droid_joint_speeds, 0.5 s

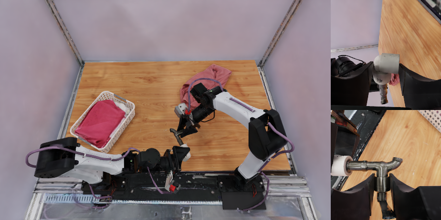R joints 31 97 71 -61 -62 -83, 188 -35 144, -44 77 -46, 88 47 -6, 29. L joints -83 71 20 33 -2 85, 92 -51 141, 16 -94 -31, -14 28 -95, 50. Camera -182 18 953, 52 1 -86, 1 -100 -1

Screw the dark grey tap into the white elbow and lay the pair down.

[0.26, 0.01, 0.30, -0.19, 0.59, 0.25, 1.00, 0.04, -0.05, 0.32, -0.70, 0.08, -0.07, 0.91]
